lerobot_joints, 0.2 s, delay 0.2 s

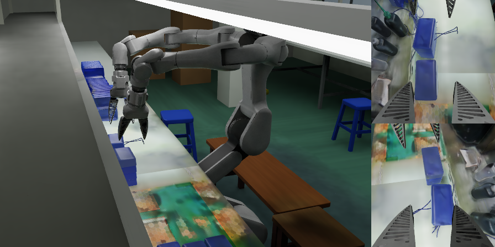R joints 6 -40 -92 -76 32 -40 65, 625 -108 205, 9 36 -93, 99 -17 3, 95. L joints -12 35 103 -75 -33 32 -64, 623 102 205, 9 -29 -95, -100 1 -9, 97. Camera 941 1699 854, -31 -89 -34, -94 33 0
{"right_j1.pos": 5.7, "right_j2.pos": -40.2, "right_j3.pos": -92.3, "right_j4.pos": -75.9, "right_j5.pos": 31.9, "right_j6.pos": -40.3, "right_j7.pos": 65.1, "right_grip.pos": 80, "left_j1.pos": -12.3, "left_j2.pos": 35.2, "left_j3.pos": 102.6, "left_j4.pos": -75.3, "left_j5.pos": -32.7, "left_j6.pos": 31.8, "left_j7.pos": -64.4, "left_grip.pos": 81}

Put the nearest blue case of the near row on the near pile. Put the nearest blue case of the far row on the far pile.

{"done": true}
